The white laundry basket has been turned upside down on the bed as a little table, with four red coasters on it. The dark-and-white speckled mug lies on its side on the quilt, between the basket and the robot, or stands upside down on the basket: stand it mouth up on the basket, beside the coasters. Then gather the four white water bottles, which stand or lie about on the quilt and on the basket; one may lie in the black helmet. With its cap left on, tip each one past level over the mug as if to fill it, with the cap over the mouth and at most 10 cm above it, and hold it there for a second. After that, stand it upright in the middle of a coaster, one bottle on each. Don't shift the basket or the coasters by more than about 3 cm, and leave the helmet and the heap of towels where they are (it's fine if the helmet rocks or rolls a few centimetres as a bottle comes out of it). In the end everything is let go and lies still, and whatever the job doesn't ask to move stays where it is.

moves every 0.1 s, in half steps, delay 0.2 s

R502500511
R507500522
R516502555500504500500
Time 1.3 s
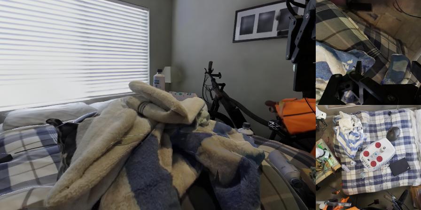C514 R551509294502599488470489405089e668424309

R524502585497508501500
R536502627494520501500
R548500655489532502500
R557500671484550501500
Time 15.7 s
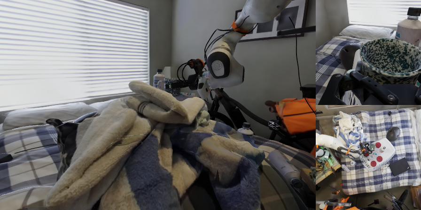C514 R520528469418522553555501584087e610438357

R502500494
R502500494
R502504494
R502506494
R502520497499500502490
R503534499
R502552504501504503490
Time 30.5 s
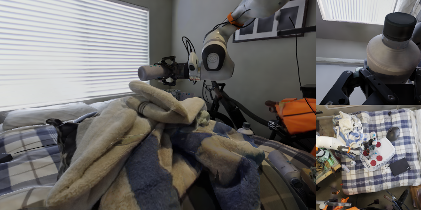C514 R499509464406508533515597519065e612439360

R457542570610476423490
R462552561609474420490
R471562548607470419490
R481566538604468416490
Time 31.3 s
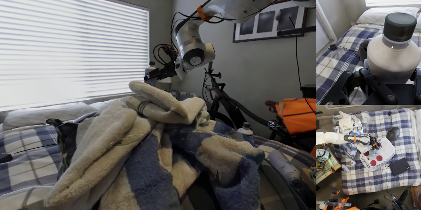C514 R490524474416544532540509591065e598451363

R510530521511500491490
R510516521506502495490
R506504519504504498490
R507504517504504498490
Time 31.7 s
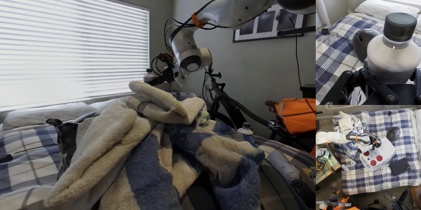C514 R490531475418548533537499593065e596454364

R506504516
R509504516
R509504516
R509504516
R509504516
R507504515
R506504512
R504504508
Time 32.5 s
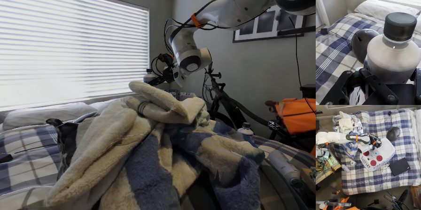C514 R491531476419547534537498593065e595455364

R504504505
R503504502
R502504501
R503504499
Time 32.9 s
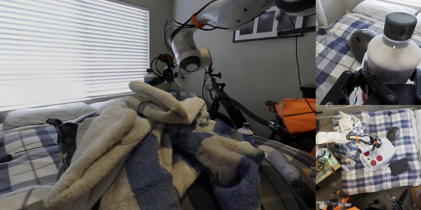C514 R491531477419547535538497592065e595455364

R503504499
R503504499
R503504499
R503504499
R503504499
R503504499
R503504499
R503502499
R503500499
R502492501501500503490
R499486502504500505490
R498492503505498506490
R494498501505498506490
R496500499504496505490
R494502498502496504490
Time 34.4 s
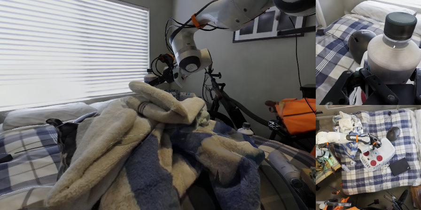C514 R491531477419546536540497592065e595455364

R495502497
R495502497
R495502497
R495502497
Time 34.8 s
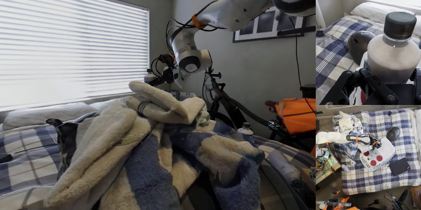C514 R491531477419545537540497592065e595455364

R495502497
R495502497
R497502498
R497502498
R497502498
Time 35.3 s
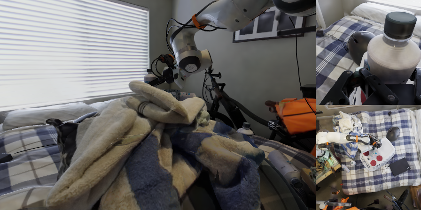C514 R491531477419545537540497592065e595455364

R497502498
R497502498
R497502498
R497502498
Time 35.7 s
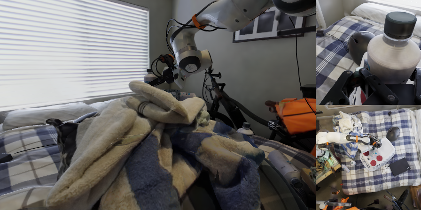C514 R491531477418545536539496592065e595455364

R497502498501498503523
R497502498501498503523
R497504498501498503523
R495498497498498503516
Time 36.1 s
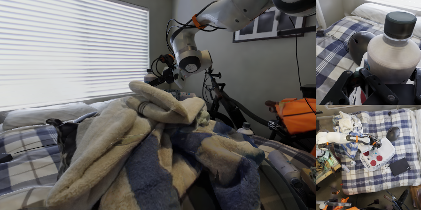C514 R491531478418545537539496592072e595456365

R491478492499498504506
R492464490
R509458484
R525456478
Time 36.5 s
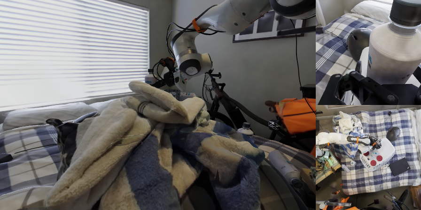C514 R492534478418545536538496592089e595456365

R561442462
R594430446
R633426431494498498500
R661424422491496492500
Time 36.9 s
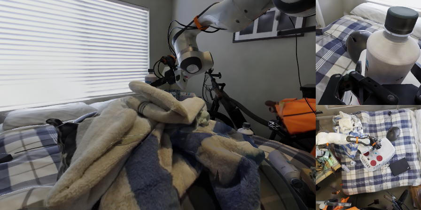C514 R496530478419544538539494592089e598452364

R684448428487494484500
R695474436484492477500
R698504450479492474500
R694524462479492471500
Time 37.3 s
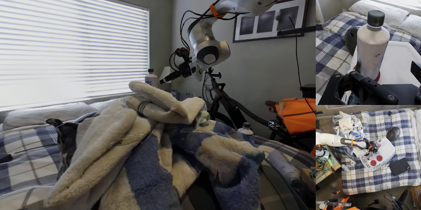C514 R518523476422550537538492592089e608441359

R686532473479492471500
R675530483480494469500
R650522484482496473500
R625512485483496476500
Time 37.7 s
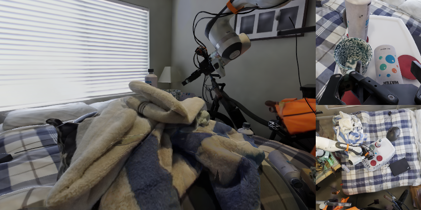C514 R546528478430564531533491594089e617435357

R587504480486498485500
R562500477488500492500
R535496473490500498500
R519494469490500500500
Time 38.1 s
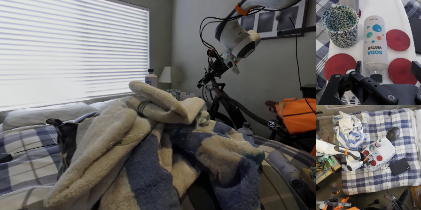C514 R562531480437572528531491595089e621434357

R511492466490500500500
R510490468490502500500
R510490468490502500500
R509490470492502502500
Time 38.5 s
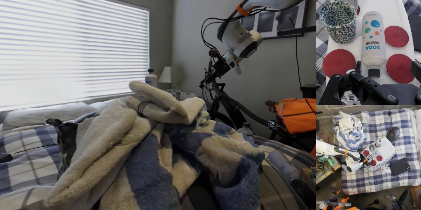C514 R563531480437572527530491595089e621434357

R508490471494500501500
R506490477
R503492485
R500496493
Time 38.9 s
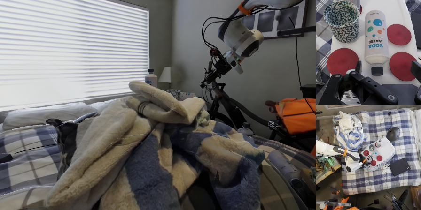C514 R564530477436573525531494595089e622432356

hold
R498504503
R498506506
R500504507
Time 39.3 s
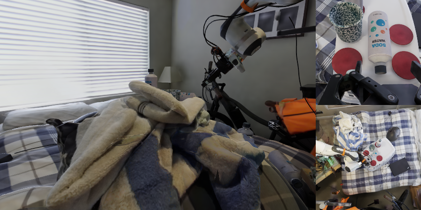C514 R564529475436573524531495595089e623431354

R500504507
R500504507
R500504507
R500504507
R500504507
R488516511
R478526514
R449560528
R424590540503500502500
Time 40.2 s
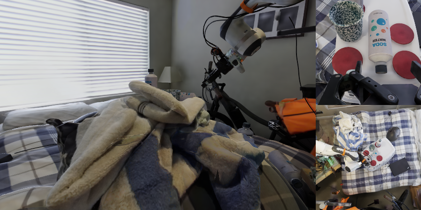C514 R564531475437574524530495595089e622433356

R408602548
R407608553
R424586550
R440560548506502502500
